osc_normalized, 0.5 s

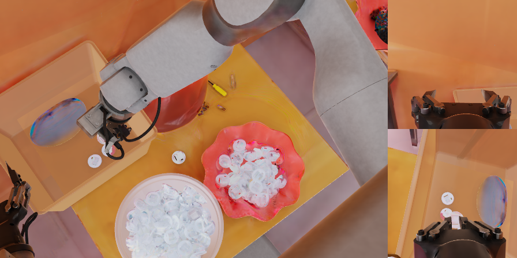R 535 -27 102, 19 24 -95, 96 14 23, 14. L 542 199 271, 96 -14 -25, -14 -99 2, 88. Camera 125 36 1138, 27 -21 -94, -62 -78 0

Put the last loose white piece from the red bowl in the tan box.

[0.136, 0.106, -0.378, -0.077, -0.040, 0.115, 0.40, 0.000, 0.000, 0.000, 0.000, 0.000, 0.000, -1.00]
